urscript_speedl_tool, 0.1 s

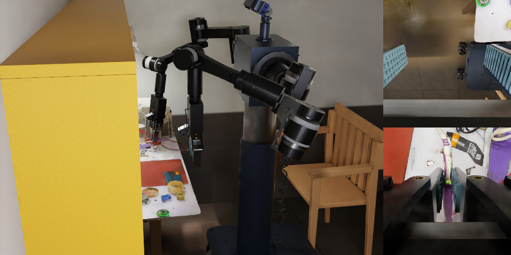R -175 786 2001, -12 99 -5, -45 -1 89, 10. L 11 609 1350, 0 100 -1, -11 1 99, 84. Camera 866, 0 34 94, 100 0 0

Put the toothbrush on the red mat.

speedl(in_tool([0.059, -0.233, 0.090, -0.06, -0.02, -0.13]), a=5) # right
rq_move(241) # right
speedl(in_tool([0.000, 0.000, 0.000, 0.00, 0.00, 0.00]), a=5) # left
rq_move(0) # left
